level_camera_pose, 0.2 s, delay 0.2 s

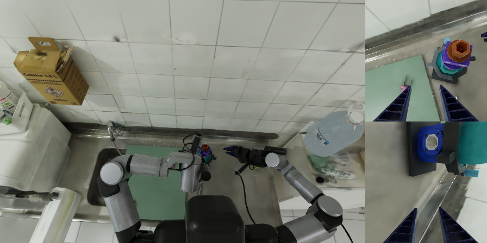R 235 1084 401, -73 59 34, -52 -81 29, 35. L 31 927 328, 7 82 56, 94 13 -31, 46. Camera 1170, -1 88 48, 100 1 0
R559771350427559534448419529035 L508732332507582556594513469046

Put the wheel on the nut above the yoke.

L502734330502585552594516470047
